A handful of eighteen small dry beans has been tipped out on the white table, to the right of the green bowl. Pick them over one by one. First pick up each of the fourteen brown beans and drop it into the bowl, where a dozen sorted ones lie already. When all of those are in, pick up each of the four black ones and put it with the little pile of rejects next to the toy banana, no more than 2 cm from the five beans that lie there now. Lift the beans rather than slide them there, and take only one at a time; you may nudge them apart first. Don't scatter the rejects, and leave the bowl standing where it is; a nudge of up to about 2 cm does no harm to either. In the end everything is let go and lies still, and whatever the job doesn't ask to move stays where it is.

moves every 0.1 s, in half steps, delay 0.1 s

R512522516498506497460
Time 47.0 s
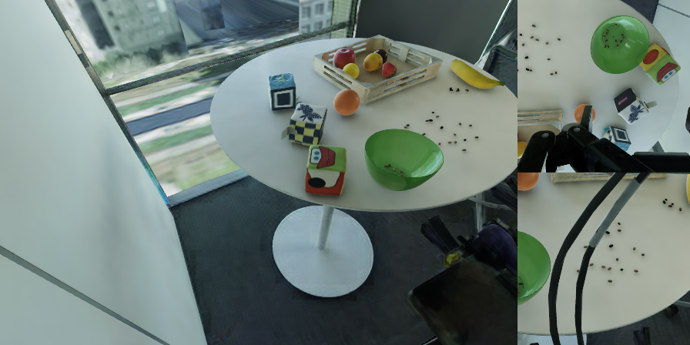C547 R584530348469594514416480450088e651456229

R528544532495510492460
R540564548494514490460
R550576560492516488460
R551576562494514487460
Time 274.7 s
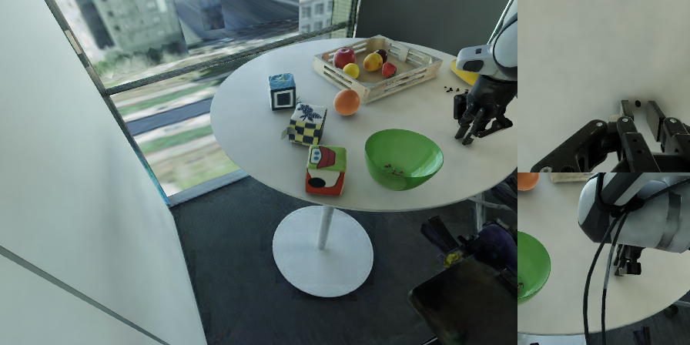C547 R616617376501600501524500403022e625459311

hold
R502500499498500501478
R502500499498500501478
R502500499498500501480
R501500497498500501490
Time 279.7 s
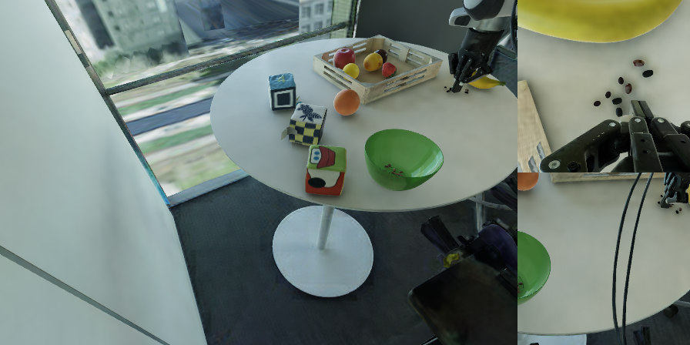C547 R637615429500600500524500403004e633482332

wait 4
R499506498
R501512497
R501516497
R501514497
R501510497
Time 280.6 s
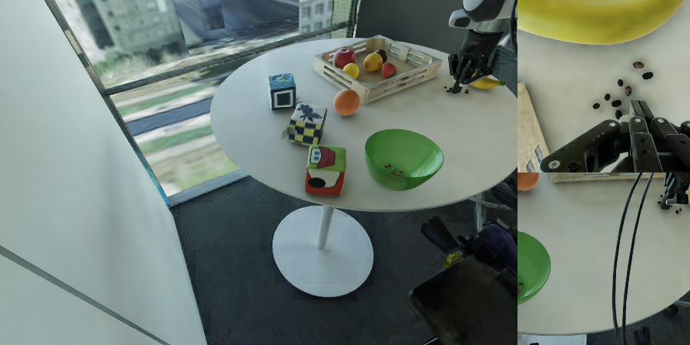C547 R637616429500600500524500403004e633482333

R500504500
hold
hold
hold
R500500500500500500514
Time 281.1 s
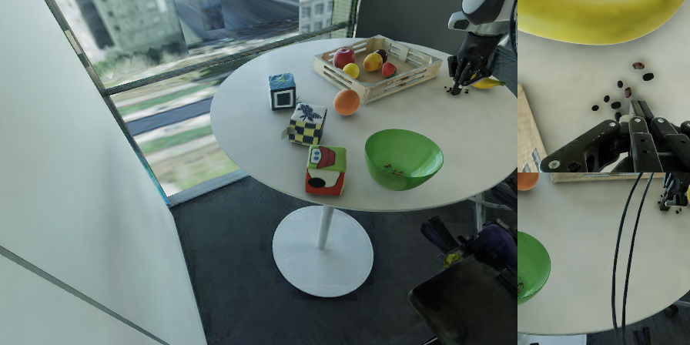C547 R637617429500600500524500403004e633482333

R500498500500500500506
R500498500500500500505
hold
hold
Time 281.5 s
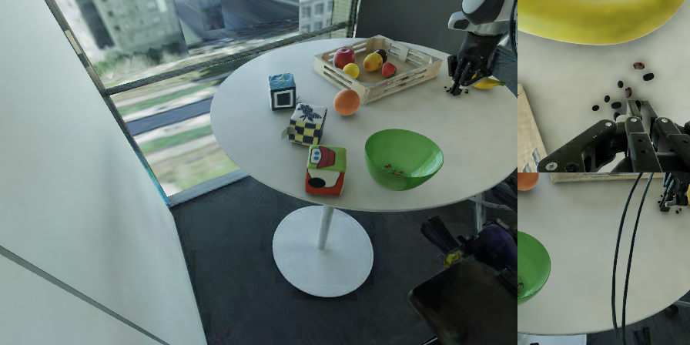C547 R637617429500600500524500403010e633482333

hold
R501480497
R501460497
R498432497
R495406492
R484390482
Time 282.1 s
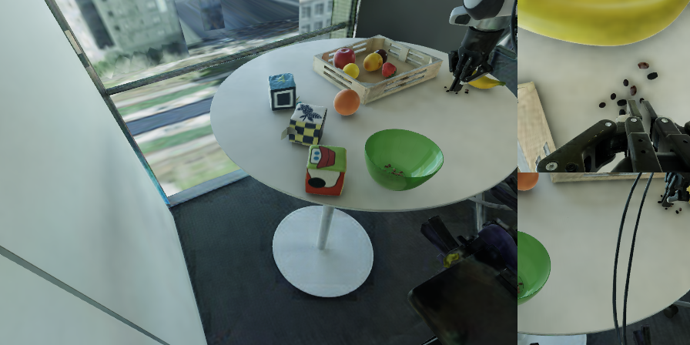C547 R637613431500600502524502403010e633481332

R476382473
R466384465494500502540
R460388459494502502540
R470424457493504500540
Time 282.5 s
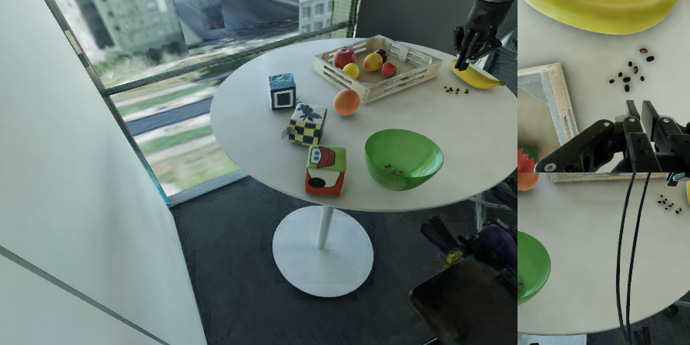C547 R634597432500600503525503403017e632474327

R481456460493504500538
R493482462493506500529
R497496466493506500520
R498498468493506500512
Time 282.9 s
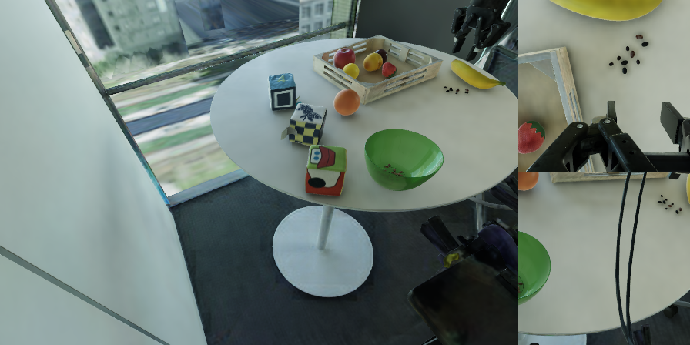C547 R631590431500600503526503403053e631470323

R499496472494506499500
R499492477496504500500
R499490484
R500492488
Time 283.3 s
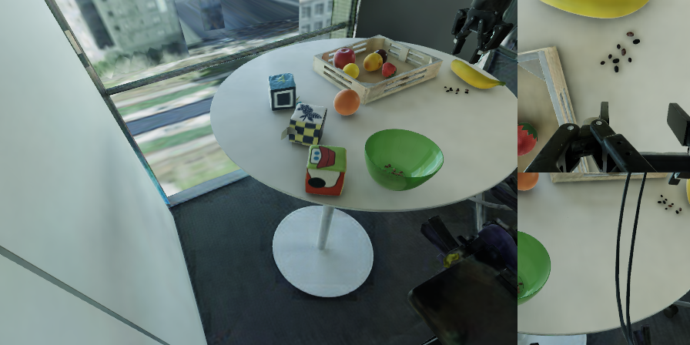C547 R631590428500600500524500403060e631469322

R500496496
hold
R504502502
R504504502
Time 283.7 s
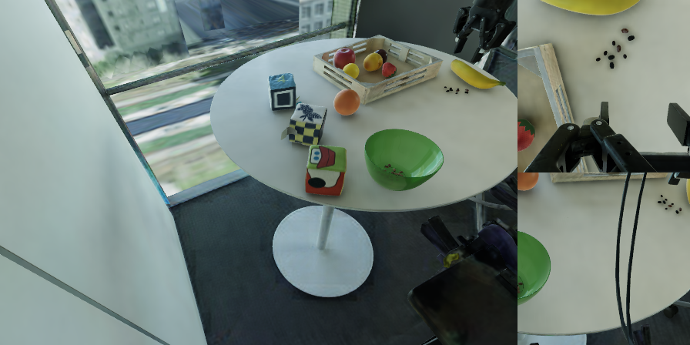C547 R631589427499600500523500403060e631468321

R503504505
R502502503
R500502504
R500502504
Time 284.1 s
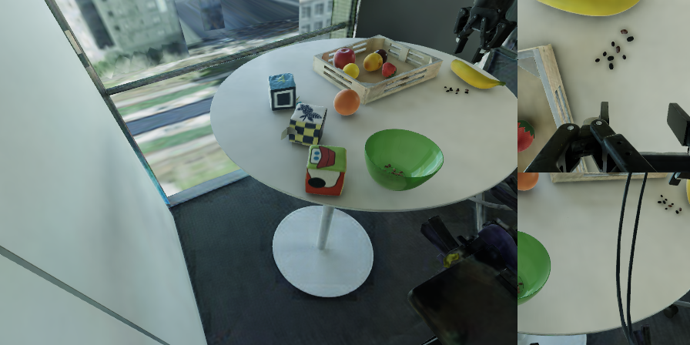C547 R631589427499600500523500403060e631468321

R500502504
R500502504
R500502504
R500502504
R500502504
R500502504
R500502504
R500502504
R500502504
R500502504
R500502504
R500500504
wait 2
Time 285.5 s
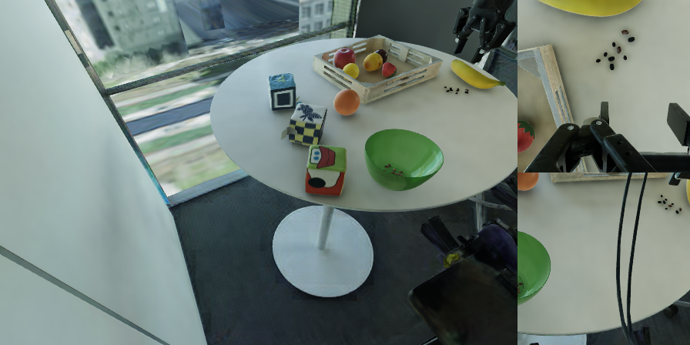C547 R631589427500600500524500403060e631468321

hold
hold
hold
hold
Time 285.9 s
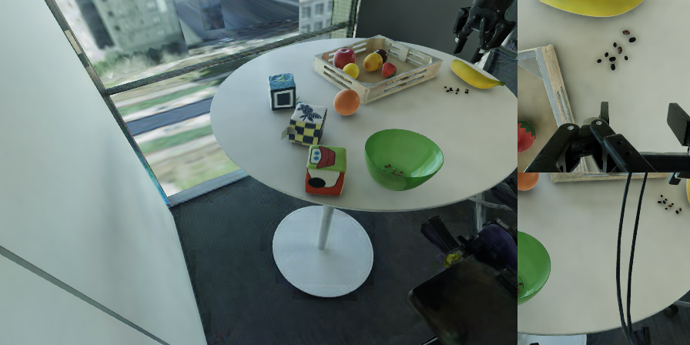C547 R631589427500600500524500403060e631468322

done
